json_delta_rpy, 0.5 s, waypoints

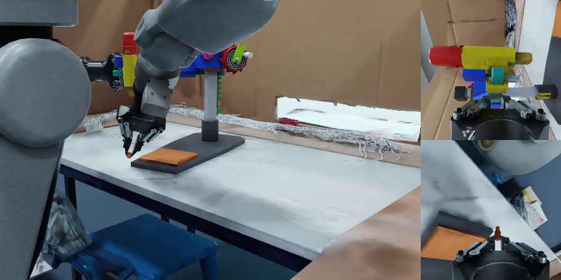R 246 30 34, 15 61 -78, -79 55 28, 11. L 416 139 181, 55 -84 0, 3 2 -100, 20. Camera -270 -672 272, 71 66 -24, 68 -73 1

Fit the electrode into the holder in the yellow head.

{"right": {"position": {"x": 42.3, "y": 49.9, "z": 26.2}, "rotation": {"roll": -15.2, "pitch": 37.9, "yaw": -46.5}, "grip": 0.00}, "left": {"position": {"x": 0.0, "y": 0.0, "z": -0.1}, "grip": 0.00}}
